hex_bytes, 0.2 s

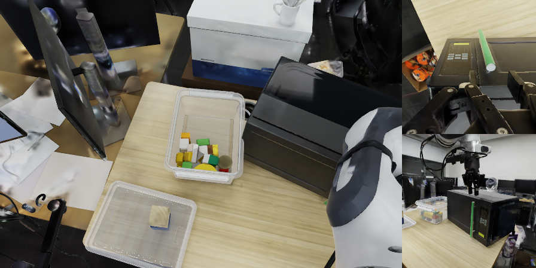R 414 602 200, 8 99 12, -87 1 49, 41. Camera 889, 0 88 48, 100 0 0

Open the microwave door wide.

8008008007FE7FF7F1857
